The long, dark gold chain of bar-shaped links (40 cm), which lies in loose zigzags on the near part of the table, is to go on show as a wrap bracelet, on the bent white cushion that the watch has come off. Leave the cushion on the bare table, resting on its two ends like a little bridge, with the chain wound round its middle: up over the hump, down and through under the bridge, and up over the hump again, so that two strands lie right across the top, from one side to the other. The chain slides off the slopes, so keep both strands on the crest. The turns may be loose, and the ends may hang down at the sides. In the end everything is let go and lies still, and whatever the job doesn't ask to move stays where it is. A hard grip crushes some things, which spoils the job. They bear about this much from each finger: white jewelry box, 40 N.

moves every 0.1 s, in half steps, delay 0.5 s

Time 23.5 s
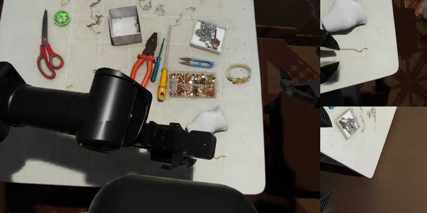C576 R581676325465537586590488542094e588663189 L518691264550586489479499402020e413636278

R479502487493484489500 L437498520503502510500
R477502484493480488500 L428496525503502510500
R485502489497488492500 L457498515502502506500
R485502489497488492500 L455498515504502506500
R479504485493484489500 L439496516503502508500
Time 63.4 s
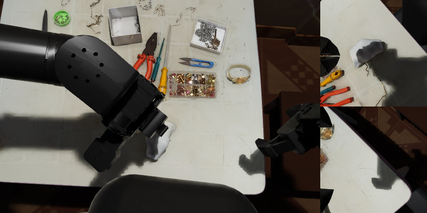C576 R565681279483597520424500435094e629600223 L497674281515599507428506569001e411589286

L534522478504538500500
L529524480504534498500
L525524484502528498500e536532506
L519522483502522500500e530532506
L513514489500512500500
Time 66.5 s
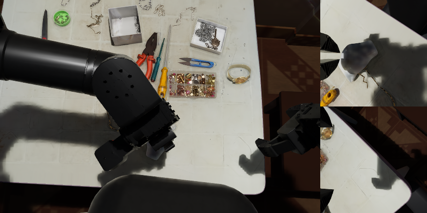C576 R565681279483597520424500435094e629600223 L500689277514599505443504582012e418605290

L457506513496462504505
L457508513496462504500
L457508513496462504506e456520469
L457510511494462504500e460520469
L463512512494462502506
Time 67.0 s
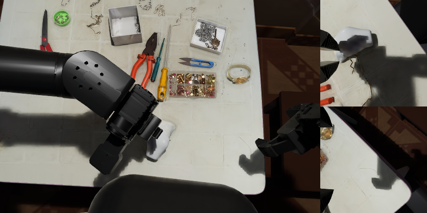C576 R565681279483597520424500435094e629600223 L490690282509599506418505557019e406607285

L463512514496462502500
L457520515496464504500
L451528517496464504500
L451536515496464504500
L459536513496470504500
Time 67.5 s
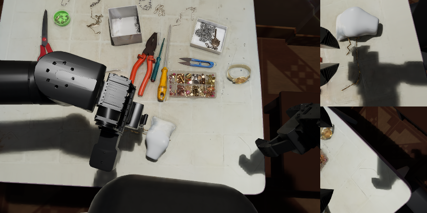C576 R565681279483597520424500435094e629600223 L480692286505600504403503526026e395610278

L467530510496476502500
L480518505498486502500
L482516503498488502500
L482516505498488502500
L482516505498488502500
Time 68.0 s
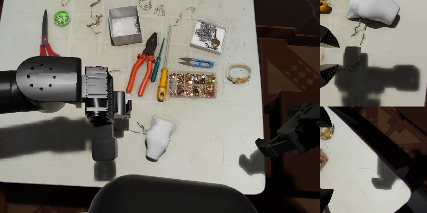C576 R565681279483597520424500435094e629600223 L469698291501600502400502494029e388613271

L486514503498490502500
L486512501498490500500
L488512501498492500500
L488512501498492502500
L488510501498492502500
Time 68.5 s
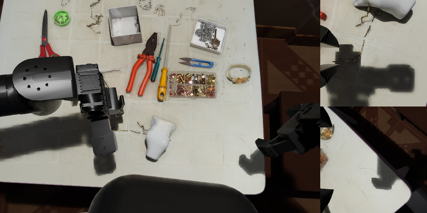C576 R565681279483597520424500435094e629600223 L464703293500600501402500481029e386614269

L490508499498494502500
L492506499
L496504498e496508494
L496502498e496508494
hold
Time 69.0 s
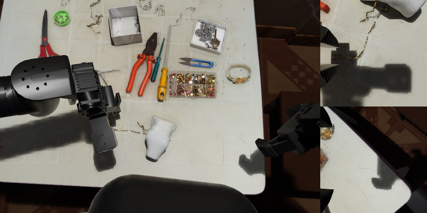C576 R565681279483597520424500435094e629600223 L462705294500600500403500474029e385615268

hold
hold
hold
hold
hold
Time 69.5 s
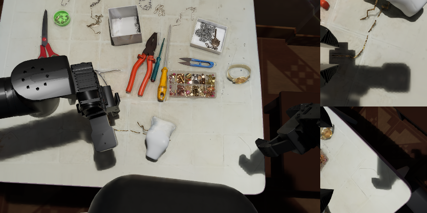C576 R565681279483597520424500435094e629600223 L461706294499600499404499472029e385616267

hold
L500512500500502500495
L500524500500502500495
L500526496500504500495
L502522494500504500495
L502512496500502500495
L502510496498500500495
L502512498500500500495
L502512498500502500495
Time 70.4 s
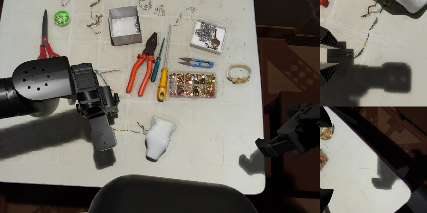C576 R565681279483597520424500435094e629600223 L460709294499600500404499473026e385617267

L502512498500500500495
L502514498
L502512496
L502508498
L500508496
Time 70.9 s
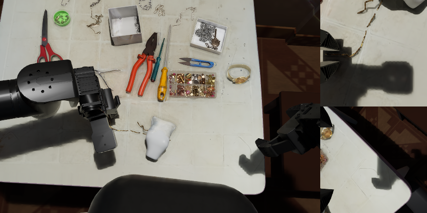C576 R565681279483597520424500435094e629600223 L460712294499600500404499474018e386618267

L500508496
L500508496
L500508496
L500508496
L500508496
